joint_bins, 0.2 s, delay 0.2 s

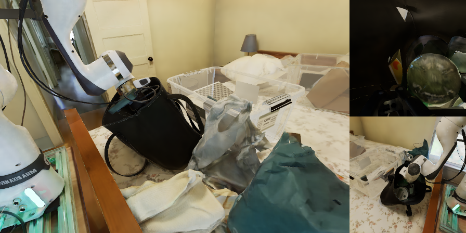R joints -13 8 25 -150 -74 141 38, 437 11 146, 28 -52 -81, -54 61 -57, 64. Camera 193 -550 544, 45 75 -49, 84 -53 -5

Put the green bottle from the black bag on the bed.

156 89 126 114 176 114 107 70
